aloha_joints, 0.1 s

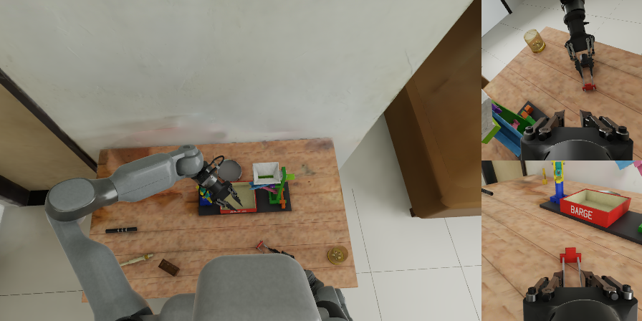R joints 63 -68 -141 121 4 -3 -34, 258 -136 17, 62 59 -52, 69 -72 0, 29. L joints 141 59 -89 -90 -38 -20 52, 397 -26 175, -33 -57 -75, -63 73 -28, 25. Camera 48 -18 1272, 44 -2 -90, -4 -100 0
[2.457, 1.027, -1.560, -1.564, -0.657, -0.350, 0.906, 0.28, 1.108, -1.184, -2.464, 2.116, 0.062, -0.048, -0.591, 0.32]

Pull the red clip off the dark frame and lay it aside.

[2.472, 1.050, -1.556, -1.565, -0.683, -0.320, 0.909, 0.27, 1.108, -1.184, -2.464, 2.116, 0.062, -0.048, -0.591, 0.00]
